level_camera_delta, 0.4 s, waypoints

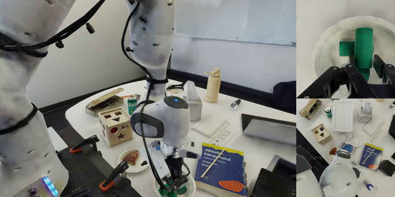R 76 566 437, 0 100 0, -47 0 88, 36. Camera 622, -1 44 90, 100 2 0

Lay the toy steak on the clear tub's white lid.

R493454507501495501499
